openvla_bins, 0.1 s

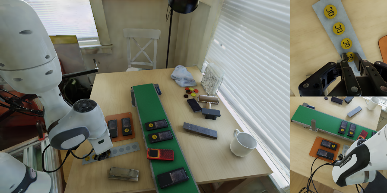R -184 278 685, 3 73 68, 22 -67 71, 21. Camera 679, -2 -74 -68

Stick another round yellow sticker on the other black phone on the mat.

128 128 128 128 128 128 29
